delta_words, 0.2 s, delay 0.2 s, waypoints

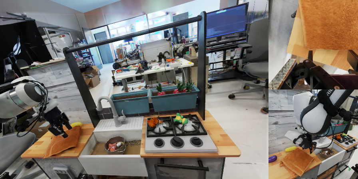R -468 372 477, 18 98 1, -23 3 97, 66. Camera 453, -8 38 92, 98 21 0

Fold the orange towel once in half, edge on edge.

R right 6 down 46 away 9 tipaway 1 ccw 1 tipleft 1 close 1
